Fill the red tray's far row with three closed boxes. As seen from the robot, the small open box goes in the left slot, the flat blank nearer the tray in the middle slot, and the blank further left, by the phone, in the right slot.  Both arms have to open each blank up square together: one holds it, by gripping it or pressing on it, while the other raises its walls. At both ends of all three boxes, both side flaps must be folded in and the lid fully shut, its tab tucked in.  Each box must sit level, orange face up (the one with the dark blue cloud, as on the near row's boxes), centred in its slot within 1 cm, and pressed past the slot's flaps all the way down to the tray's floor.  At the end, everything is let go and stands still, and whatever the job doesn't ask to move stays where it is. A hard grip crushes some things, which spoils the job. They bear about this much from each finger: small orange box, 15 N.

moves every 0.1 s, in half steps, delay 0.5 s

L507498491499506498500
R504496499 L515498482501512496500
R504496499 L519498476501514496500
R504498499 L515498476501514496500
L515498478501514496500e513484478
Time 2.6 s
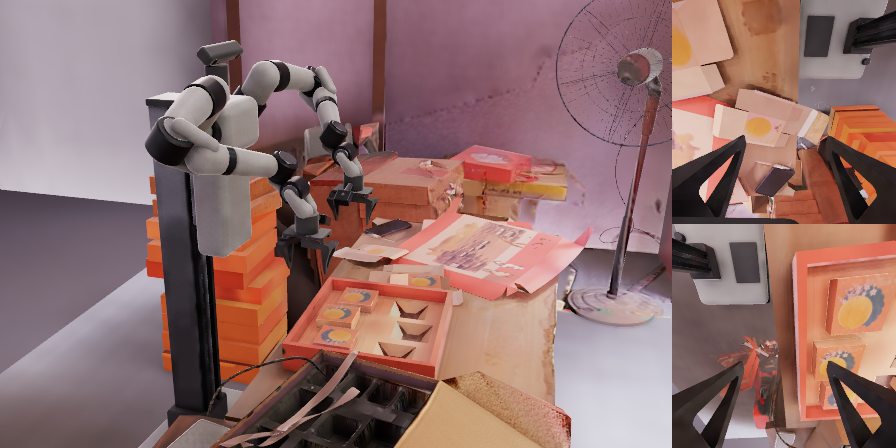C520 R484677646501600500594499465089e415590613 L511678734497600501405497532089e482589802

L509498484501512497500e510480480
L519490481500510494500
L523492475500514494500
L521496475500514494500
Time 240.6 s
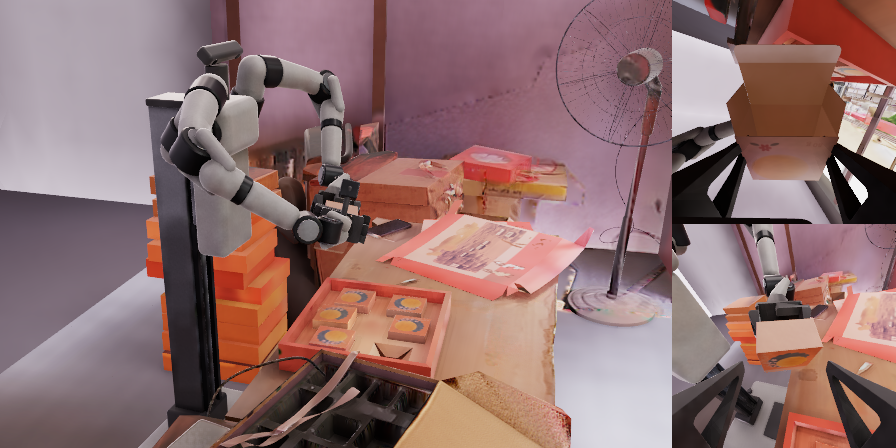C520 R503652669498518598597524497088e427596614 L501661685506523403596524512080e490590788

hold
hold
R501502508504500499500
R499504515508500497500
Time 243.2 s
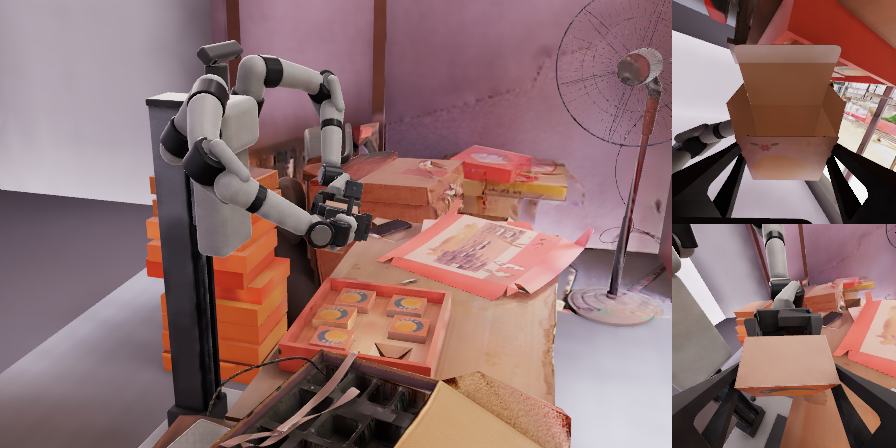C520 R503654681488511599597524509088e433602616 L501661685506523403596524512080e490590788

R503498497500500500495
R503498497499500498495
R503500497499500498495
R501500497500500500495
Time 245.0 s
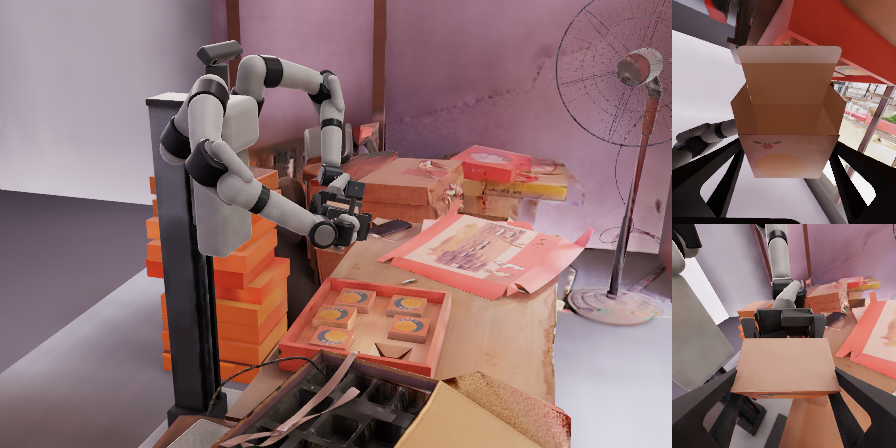C520 R503655682486511598596525511079e434603616 L501661685506522403596524511088e490590789

L497494533
L494494532
L494496519
L494496519
L490496525
L492494531
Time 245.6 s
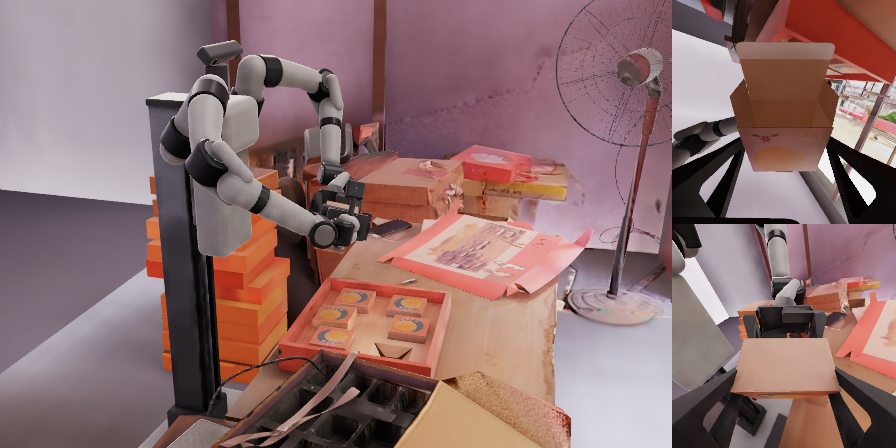C520 R503655682486511598596525511079e434603616 L502660687508522403596524514088e489589790

L493494532
L493494528
R499490492504502505500 L488494526493500505500
R496482484509504512500 L484492525484496510500
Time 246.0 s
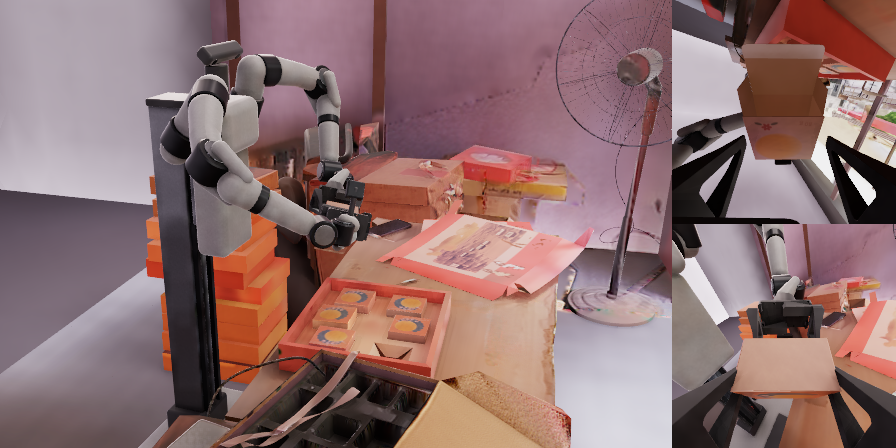C520 R503654682486511598596525511079e434603616 L502659692508522403596524514088e487587792

R494480479510506516500 L480496528481494513500
R496482478508506516500 L475502524482492515500
R494480479509504514500 L470498517482492515500
R494480479509506514500 L467498514482492515500
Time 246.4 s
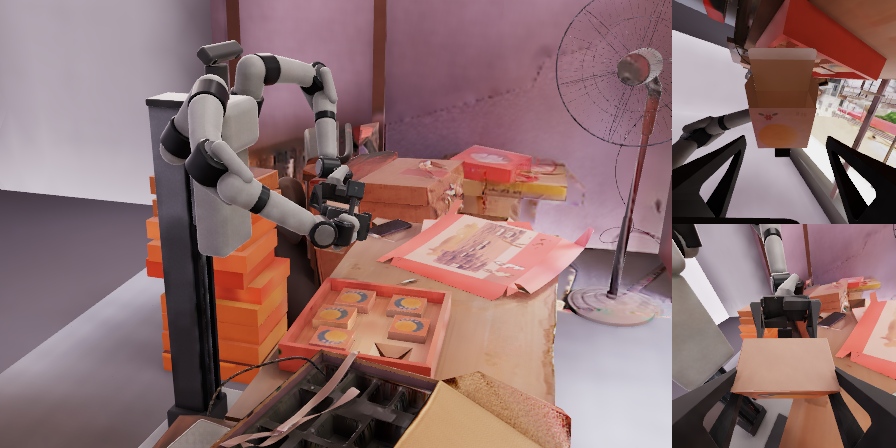C520 R503654682486510598596525511079e434602616 L501658697508521403596524514088e484585795

R496480478510506516500 L467498510484494514500
R496478478510506516500 L466500506484494514500
R496478478507506514500 L465496502481492513500
R496478476507504514500 L465500498481492513500e498544507
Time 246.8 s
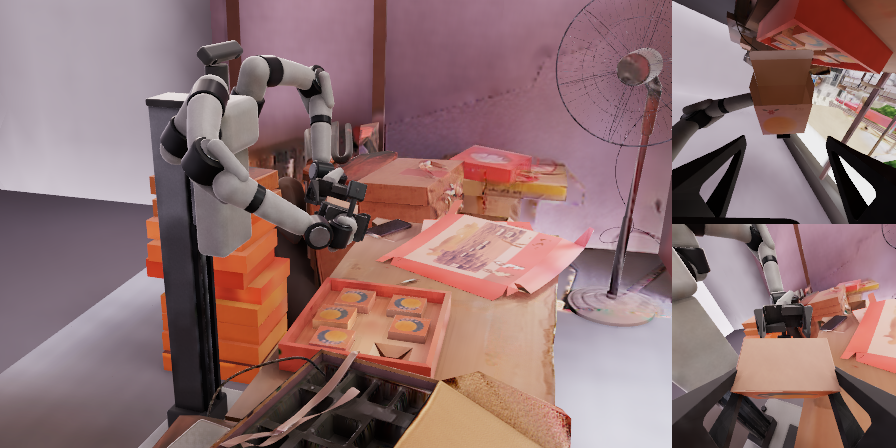C520 R502651679489502599593534510079e432601616 L498655701512509401594532514088e482588798

R496476476509504514500 L465500491481494513500e501546504
R496478478509506514500 L471496491481492513500
R494478479509506514500 L473496489483492512500
R494478479510506516500e478496493 L472496480481492513500
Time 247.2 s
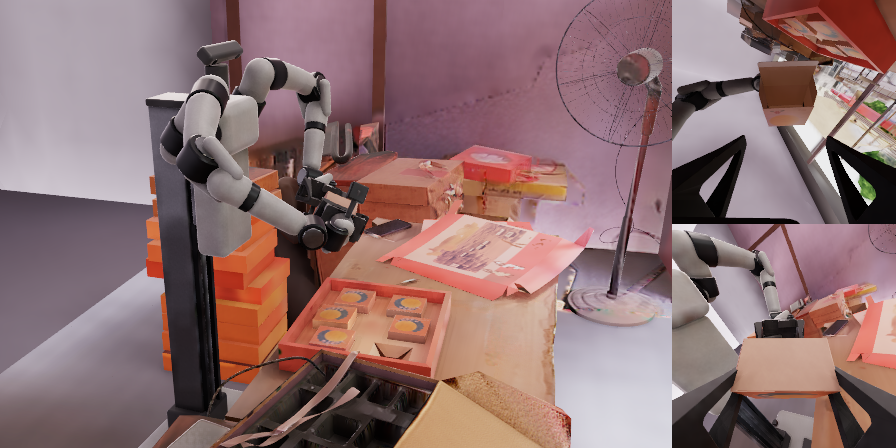C520 R502647675493494600589544508079e430600615 L493654703518497402590542515088e482594799

R494480479510506516500e478496493 L474494480481492513500
R496478476509506514500 L481494477481492513500
R494482477510506516500 L492492473481492513500
R494478479510506516500 L496492472481494511500
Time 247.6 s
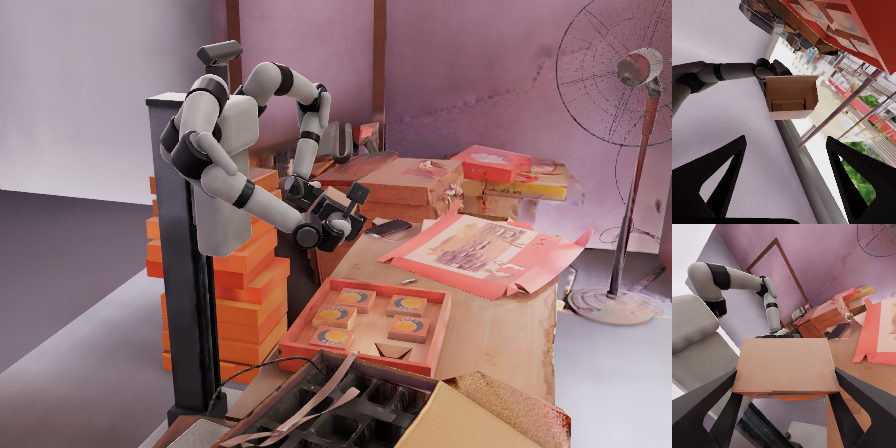C520 R501643671498487599585552508079e427598614 L488653702525486404585551514088e483602799

R497486486505502509500 L501496474489496506500
R497494492 L506500476
L508496480
Re492508496 L506496481
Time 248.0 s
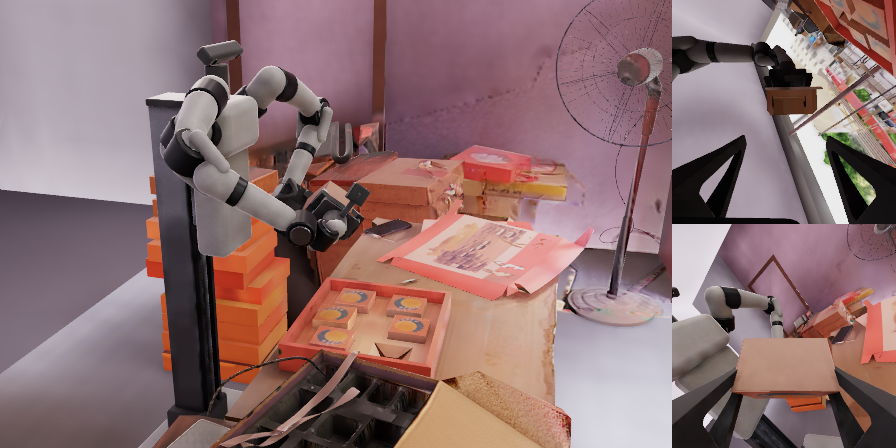C520 R501639667504481598579561509079e424596613 L484651698532476409579560512088e484611796

Re492510496 L504496482
L505494483
R497506499 L503498486
L503496486
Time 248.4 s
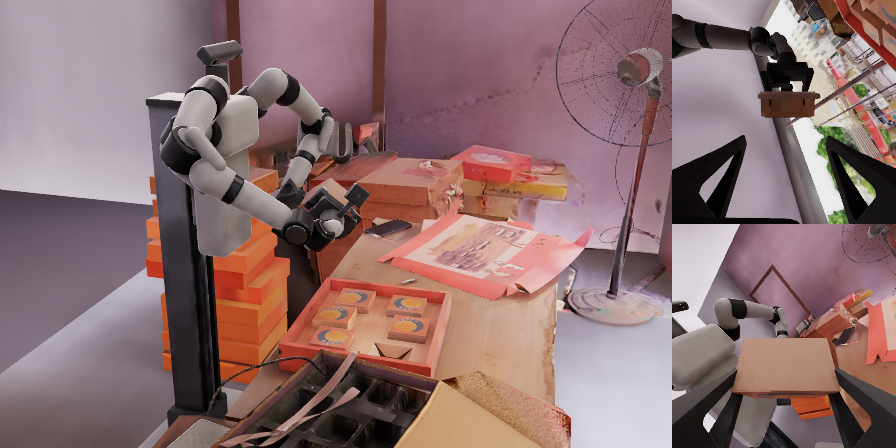C520 R500637665507478597576564510079e422595613 L484650693537471412576564510088e485617793

L503496486
L504496488
L502496489
R503496501 L504498488
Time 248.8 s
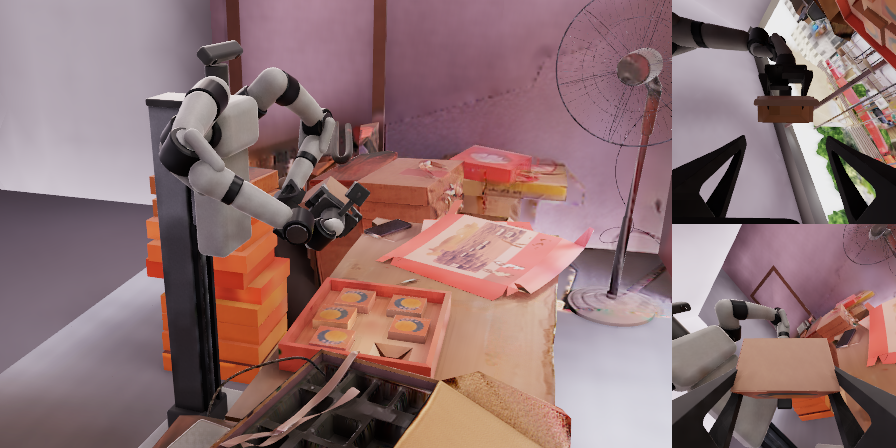C520 R500636665506477597576564510079e422596613 L486649691536471411576564510088e486618792

L503498486e510496486
Re492510496 L504496488e512496485
Re492512496 L503500490
R497504499 L504502492
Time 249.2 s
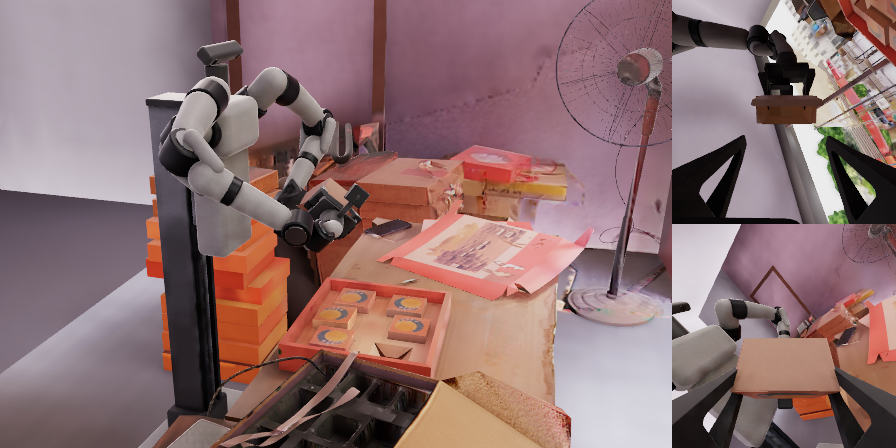C520 R500636665507477597576565510079e421596613 L486648689536471411576564510088e487618791

R497506499 L503502490
L505502490
L505502490
L504502492
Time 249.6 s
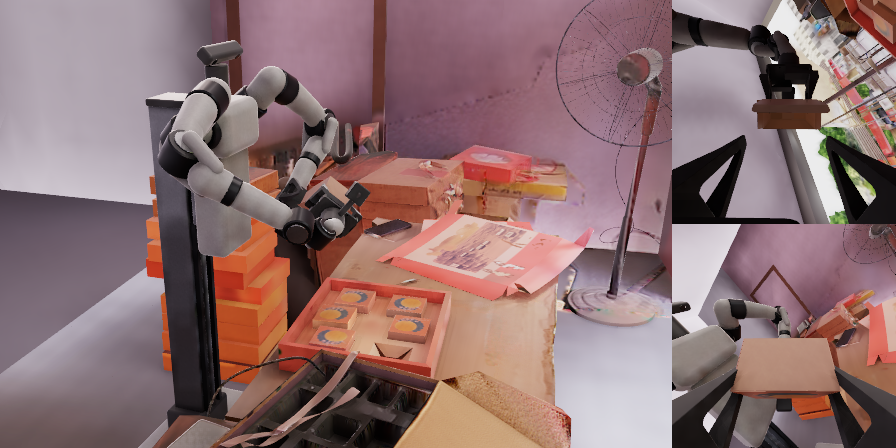C520 R500635665506477597576564510079e421597612 L487647686535470411577563509088e488618789

L504502494
R503496501 L503504497
L501504497
L501504497
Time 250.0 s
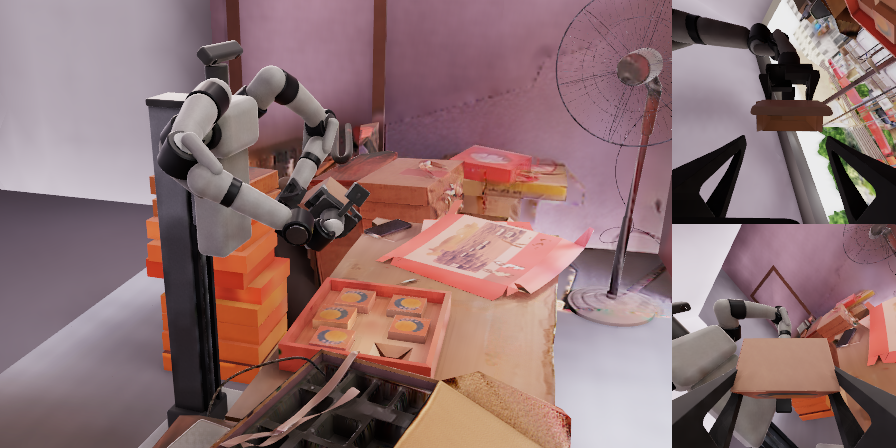C520 R500636665506477597576564510079e421597612 L487646685536470412577564509088e489618788

L501504497
hold
hold
hold
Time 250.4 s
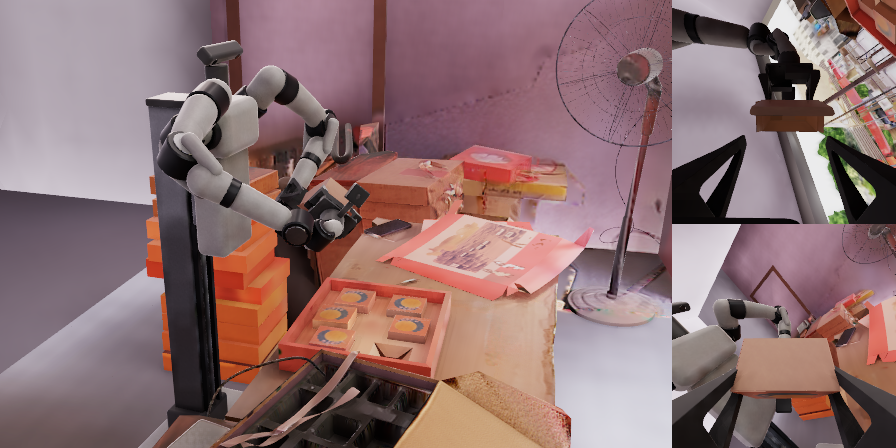C520 R500636665507477597576564510079e421598612 L487646684536470411577564509088e489618788

L502506489498498501500
L505510479
L506500475
L506490476
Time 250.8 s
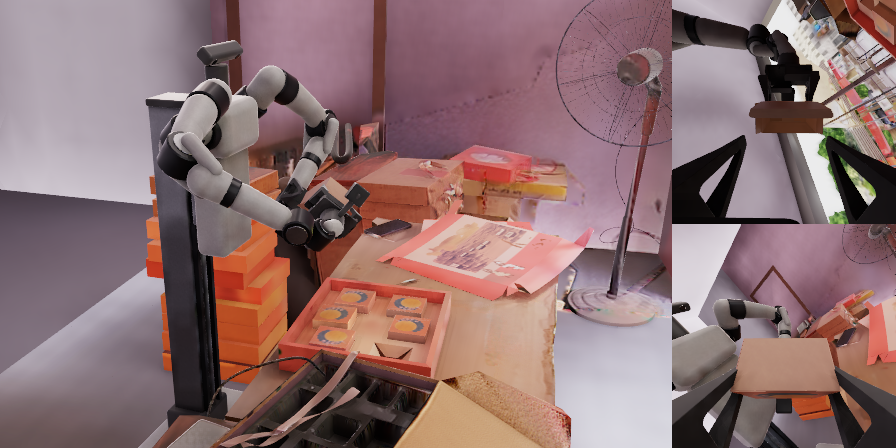C520 R500636665507477597576564510079e421598612 L487647684536470411577564509088e489619788

L505492485
L505492483
L507492478
L508490480
L504494492498500501495e510496486
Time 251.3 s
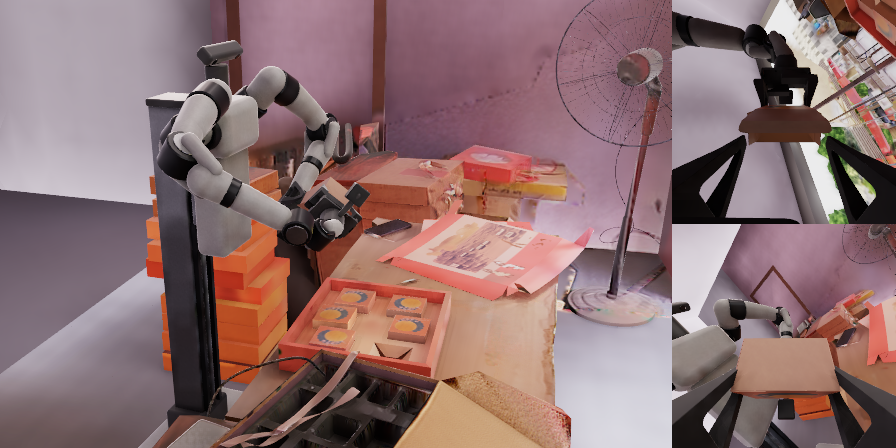C520 R500636665507477597576564510079e421598612 L489647680536470412576564510088e490621785

L499498498498500501495e507494489
L496498501500500500493
L496500501500500500493
L497500503500500500493
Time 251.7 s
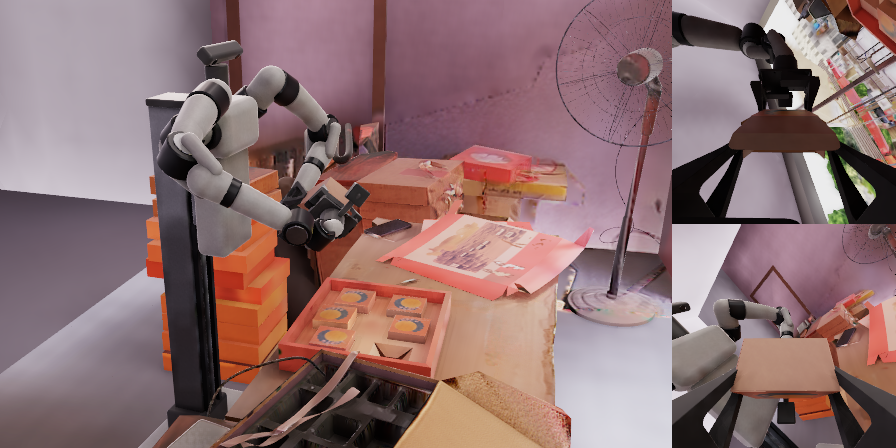C520 R500636665507477597576564510079e421598612 L491646676537470412576564510088e491621783

L497500503500500500493
L497500503500500500493
L496500501500500500493
L498498501500502500493
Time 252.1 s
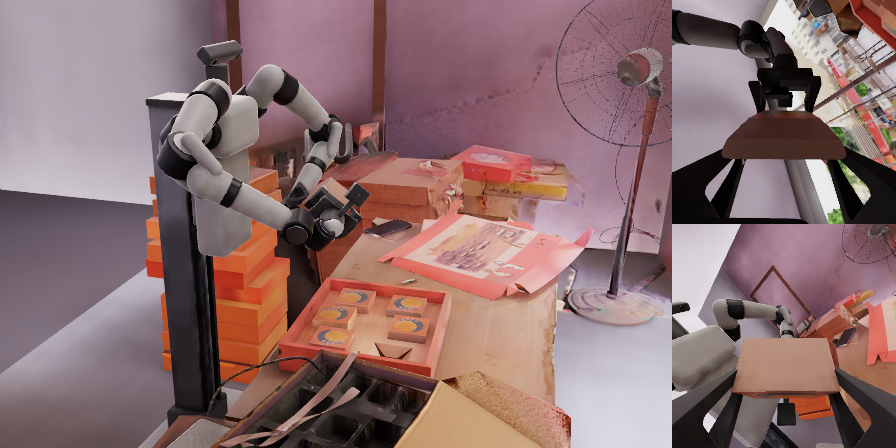C520 R500636665507477597576564510079e421598612 L491646675537470412576564510081e492621781

L498498501499502498493
L498498501499502498493
L497498499498500501493
L497500499498500501493
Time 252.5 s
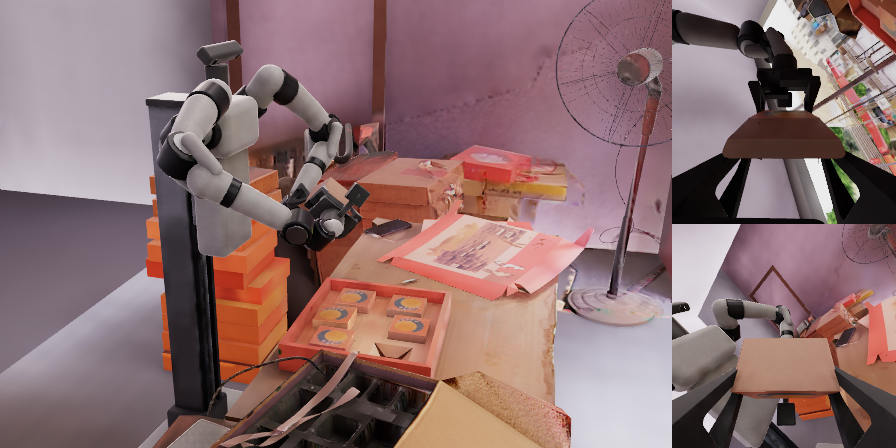C520 R500636665507477597576564510079e421598612 L491646675537470412576564510070e492621781

L500500500500500500493
L500500500500500500493
L500500500500500500495
hold
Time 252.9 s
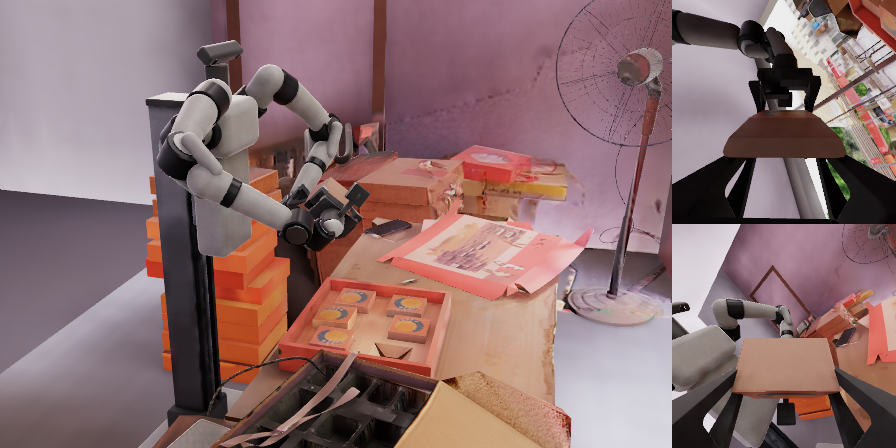C520 R500636665507477597576564510079e421598612 L491646676537470412576564510061e492621781

hold
hold
hold
L505496492
